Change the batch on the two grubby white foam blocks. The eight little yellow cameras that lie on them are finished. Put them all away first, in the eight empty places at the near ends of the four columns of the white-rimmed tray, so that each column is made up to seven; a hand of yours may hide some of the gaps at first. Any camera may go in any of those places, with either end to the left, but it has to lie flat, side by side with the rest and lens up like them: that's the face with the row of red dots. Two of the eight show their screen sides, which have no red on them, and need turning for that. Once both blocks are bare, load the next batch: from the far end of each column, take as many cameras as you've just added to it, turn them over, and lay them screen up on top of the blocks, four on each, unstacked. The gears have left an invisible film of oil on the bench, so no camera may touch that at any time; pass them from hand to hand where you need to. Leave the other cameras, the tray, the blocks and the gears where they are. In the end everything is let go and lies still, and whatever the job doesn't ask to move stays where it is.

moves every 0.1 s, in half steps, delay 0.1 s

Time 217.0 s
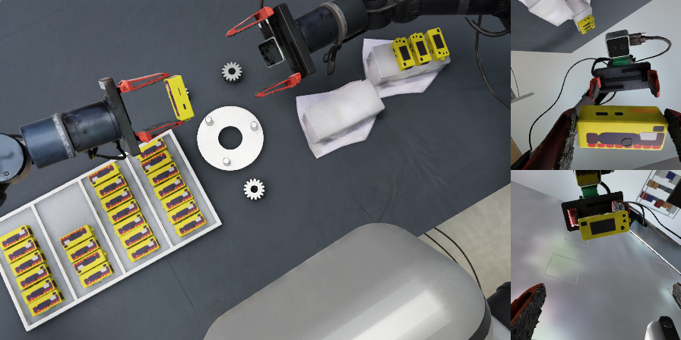C580 R497652314417483448544537418085 L472656303586527543474451583060

R457472475493488528500 L541468512497488473490
R479490488495494516500 L520486505500494484490
R493498496499498506500 L510496499499498495490
L504498500
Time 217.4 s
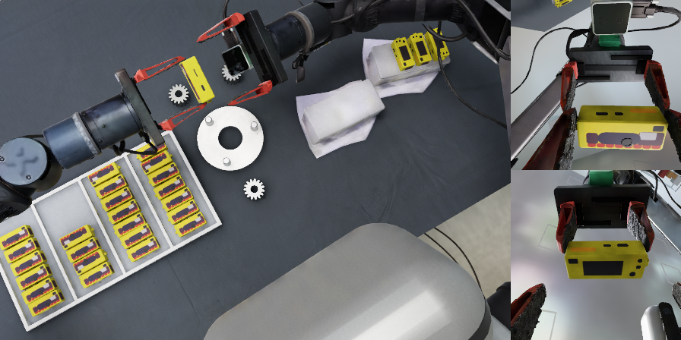C580 R488646309426466443543542420085 L480649306585512552458457580060

L505496499
L503494499
L503494499
L503496499
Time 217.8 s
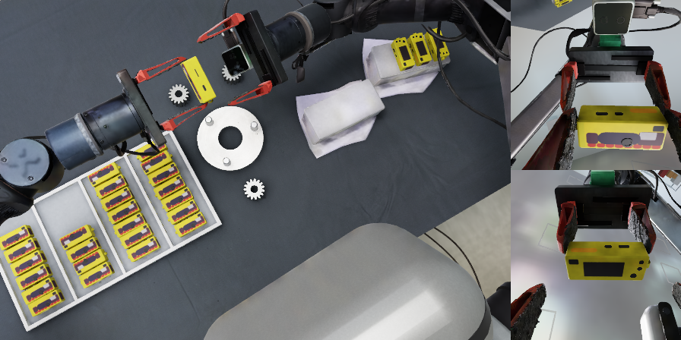C580 R488646309426465442543542420085 L480649306585512552457458580060

hold
hold
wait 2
R488498493
R465494480497500501500
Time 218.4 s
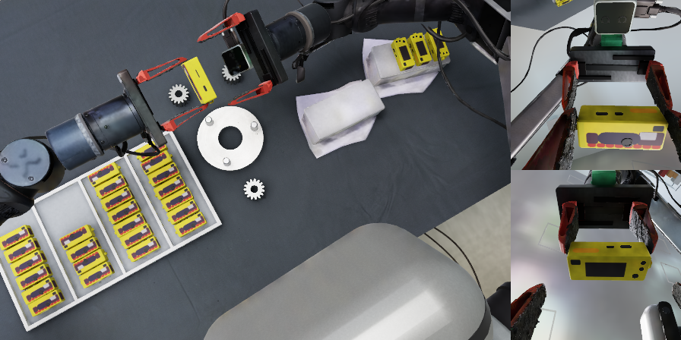C580 R488646309426465443542542420085 L481649306585512552457458580060

R457494475
R470494476
R487496486
R497496494
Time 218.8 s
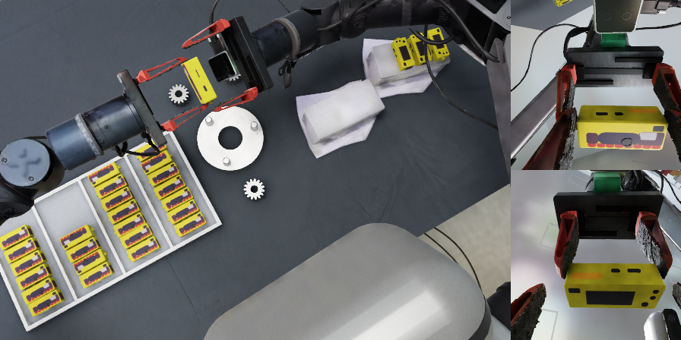C580 R483646306426464443542541419085 L481649306585512552457458580060

R498498496
R498498496
R498498496
R498498496
hold
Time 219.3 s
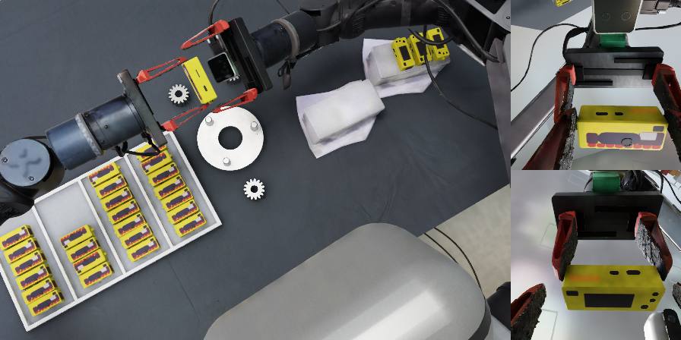C580 R483646306426464443542541419085 L481649306585512552457458580060

hold
hold
R500500500500498500461
R500500500500498500461
R500500500500500500473
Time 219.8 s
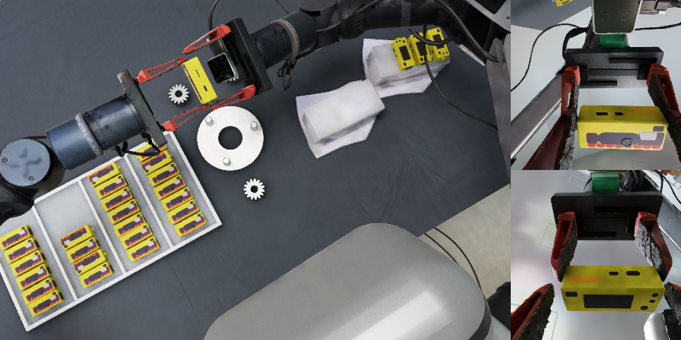C580 R483646306426464443542541419067 L481649306585512552457458580060

R500500500500500500487
R500500500500500500487
R502500501500500500487
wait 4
L498500499500502500527
L498500499500500500527
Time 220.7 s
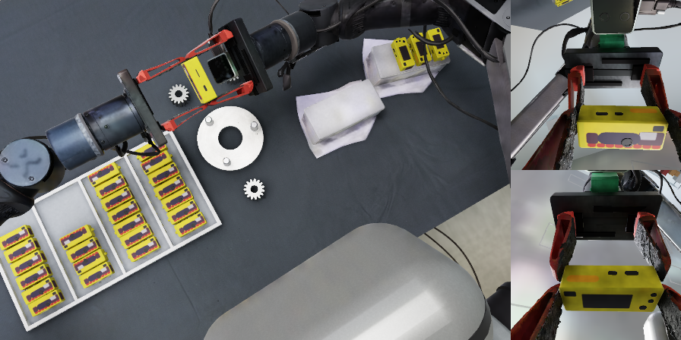C580 R483646306426464443542541419060 L481649306585512552457459580063

L497500501501500498520
L496500500501500498505
R508502507 L489498496
R516502512 L480498491
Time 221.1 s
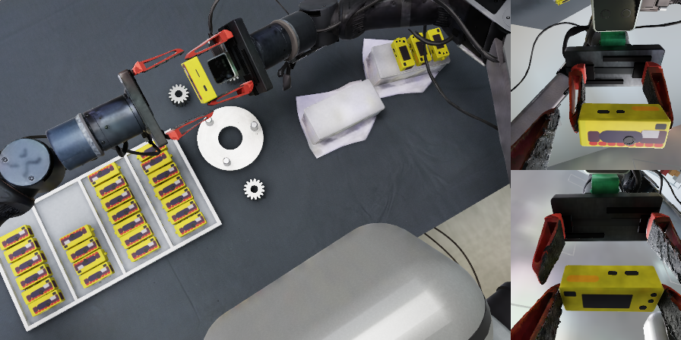C580 R483646306426464443542541419060 L481649306585512551458458580086

R520500514502502489490 L475494488501504510500
R521498516504508477490 L472492488504510521500
R523488516507512467490 L472484493507516532500
R523480516509512464490 L472476496509518536500
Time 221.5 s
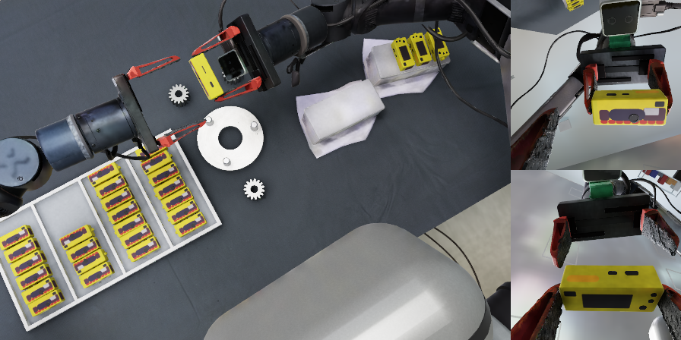C580 R485647308421473445545536418060 L478649303587519546466455583086

R523476516511512465490 L477472496511520537500
R522476515511514465490 L482472494509522536500
R523476513511514465490 L484472495508522537500
R523476513513512466490 L484472495508522537500
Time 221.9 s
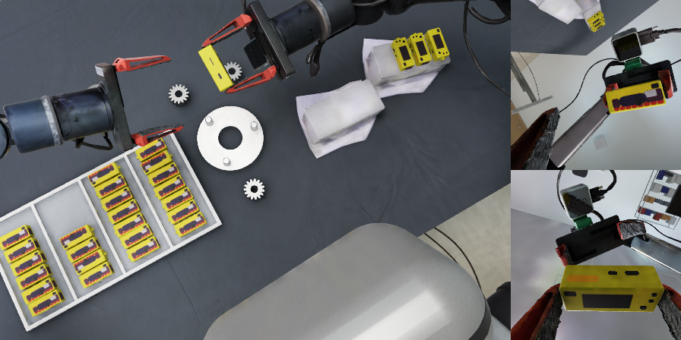C580 R489644310413499450548527416060 L473647301586538534490446584086

R522474515513512466490 L485472494509522536500
R519474515513512466490 L485472494509522536500
R520474514516512465490 L485474494509522536500
R518474513514510464490 L484472495508522537500
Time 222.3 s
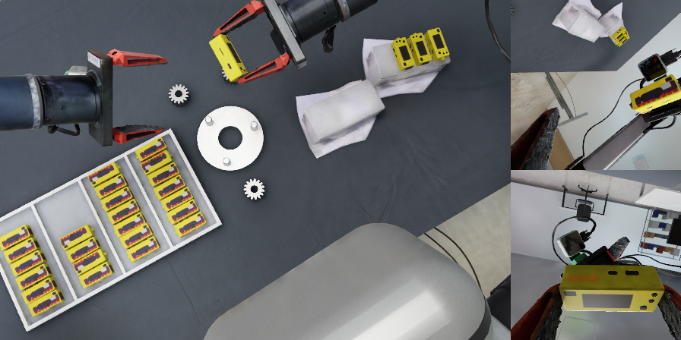C580 R492641312413525458547518413060 L470644298578557524516444581086

R517474510513510466490 L485472494508524537500
R517474510513510466490 L487472495509524536500
R513480505513508470490 L492478498507520532500
R507482504511506474490 L494482499507518527500
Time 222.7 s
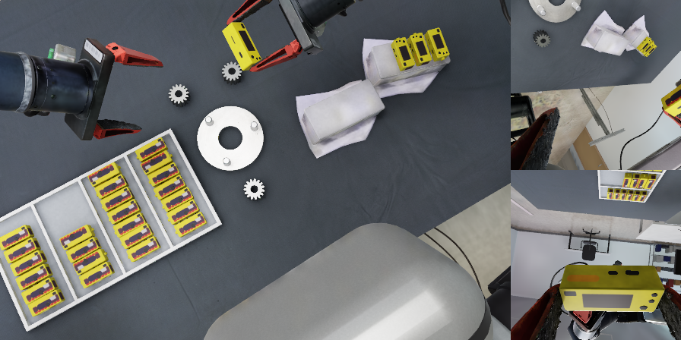C580 R496638315420550468543512411060 L466640297565574516541448575086

R500490496506502485490 L500488500505512515500
R496492495 L502492501501504505500
hold
hold
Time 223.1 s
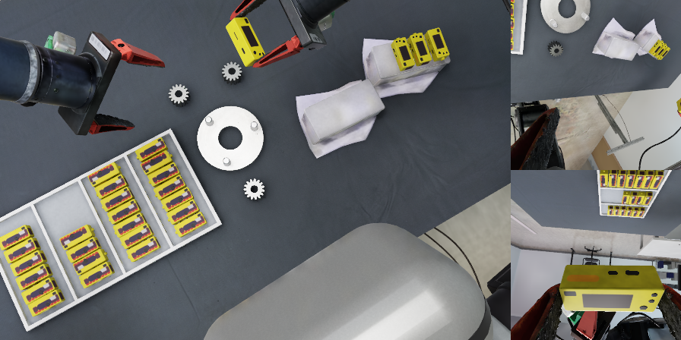C580 R497637315424558471543511410060 L466639296559580514550451571086

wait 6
R518530522501504494490
R569614572509512477490
R653716623514522452490
R629670597505522464490
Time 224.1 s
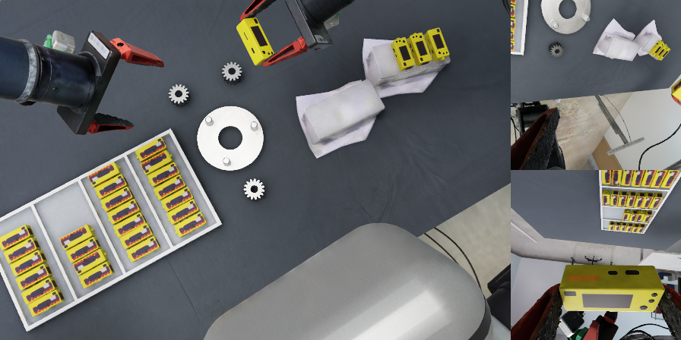C580 R504649322430567477542513410060 L466639296559580514550451571086

R682692589505524452490
R750726580510520434490
R703676553502520448490
R697632526499518453490
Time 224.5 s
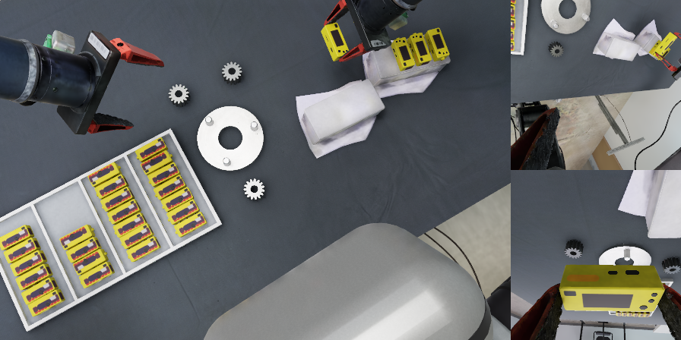C580 R541689339456589490533506406060 L466639296559580514550451571086

R649590514500508463490
R606566504496508475490
R541522501498506492490
R507504500
